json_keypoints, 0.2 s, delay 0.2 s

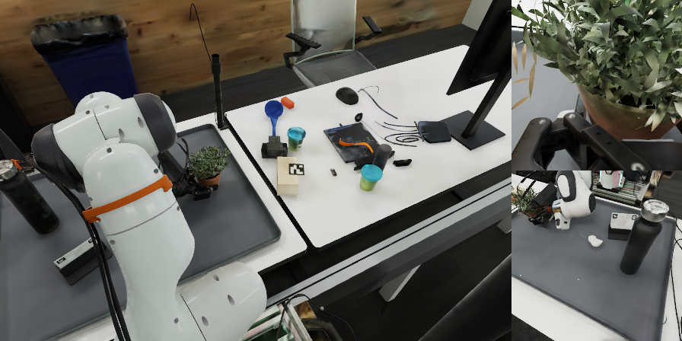R 550 -200 29, 16 -92 -37, -98 -18 1, 79. Camera -203 -9 892, 61 -30 -73, -44 -90 0
{"arm": {"points": [530.2, -89.8, 72.9, 598.1, -191.0, 28.4, 500.9, -208.6, 29.6]}}

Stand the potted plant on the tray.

{"arm": {"points": [529.7, -86.3, 72.1, 578.0, -191.4, 28.8, 520.6, -201.7, 29.1]}}
